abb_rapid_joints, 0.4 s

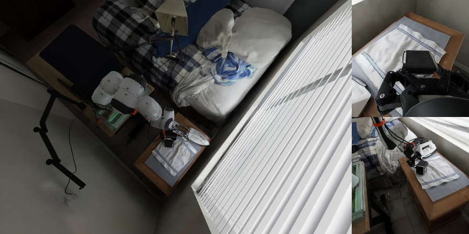R joints 9 36 0 -130 -101 140 -19, 513 -25 352, 37 -58 -73, -84 -55 1, 85. Camera 616 -35 1624, -15 18 -97, 78 62 0
MoveAbsJ [8.6,35.7,-0.2,-129.8,-100.8,140.2,-18.5], vmax, fine, tool0;
g_MoveTo 84.8;

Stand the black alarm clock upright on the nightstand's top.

MoveAbsJ [8.6,36.3,0.2,-129.2,-100.2,139.4,-18.5], vmax, fine, tool0;
g_MoveTo 44.5;
